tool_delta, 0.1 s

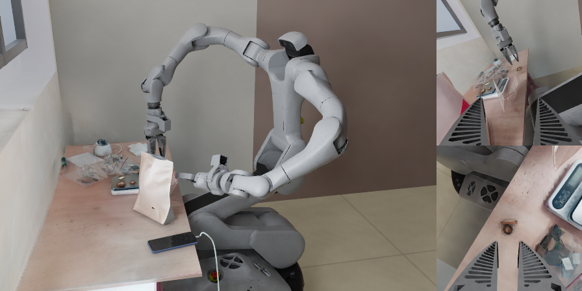R -280 780 1969, 3 100 -4, -73 -1 -68, 42. L -106 716 1580, -54 32 78, 81 46 37, 103. Base. Camera 834, 0 34 94, 100 0 0

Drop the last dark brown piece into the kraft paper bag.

R503498504501500499496 L500500500500500500501 B500500500
